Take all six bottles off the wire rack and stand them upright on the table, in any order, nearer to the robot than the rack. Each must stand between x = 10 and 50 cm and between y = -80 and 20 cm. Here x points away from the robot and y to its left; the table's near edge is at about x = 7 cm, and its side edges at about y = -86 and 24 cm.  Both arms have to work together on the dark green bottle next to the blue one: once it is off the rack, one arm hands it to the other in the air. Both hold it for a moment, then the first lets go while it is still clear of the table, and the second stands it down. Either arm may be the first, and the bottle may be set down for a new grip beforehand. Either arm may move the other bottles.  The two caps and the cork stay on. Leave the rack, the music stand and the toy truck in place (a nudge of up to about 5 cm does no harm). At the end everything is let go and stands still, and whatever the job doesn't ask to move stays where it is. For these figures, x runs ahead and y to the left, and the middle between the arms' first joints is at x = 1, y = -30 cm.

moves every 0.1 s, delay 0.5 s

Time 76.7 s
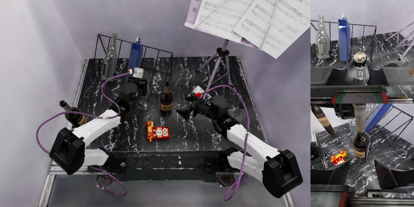C560 R526692361419520555557501582085 L476680388521516596598500479029

L501509498497501502490
L501509498497500502490
L501509498497500501490
L501509498497500501490
L500508499497500501490
L500509499497500501490
L500508499497500501490
L500508499497500501490
L500508499497500501490
L500508499497500501490
L500508499497500501490
L500508499497500501536
L500508499497500501536
L500508499497500501533
L500491501503500498500
L500484502505500497500
L500485502505500497500
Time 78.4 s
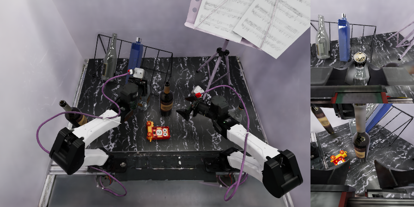C560 R526692361419520555557501582085 L477682387521519596598501479046

L500485502505500497500
L500479501505500497500
L500473500505500497500
L499456497505500497500
L498439495506500497500
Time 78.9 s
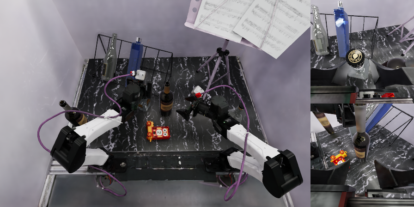C560 R526692361419520555557501582085 L477686386521525595598503478064

L497416493507499498500
L497421496509498496500
L496414494509498496500
L486420499507497498500
L479414506506496499500
L480427508508496498500
L473448518507496499500
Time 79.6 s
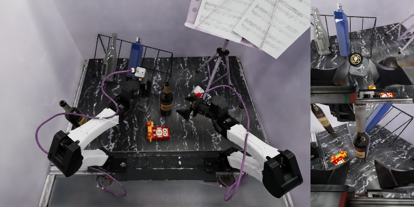C560 R526692361419520555557501582085 L477674383523527594597503475064

L469470525504497502500
L464470533505498502500
L472462528508499501500
L476459528511501500500
L476460530512502501500
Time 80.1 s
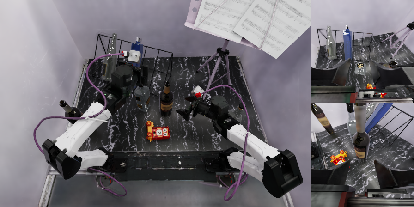C560 R526692361419520555557501582085 L474653383523524594597501477064

L469462538512501501500
L473463533512500502500
L477466533513501502500
L478467534514502502500
L472469541515501502500
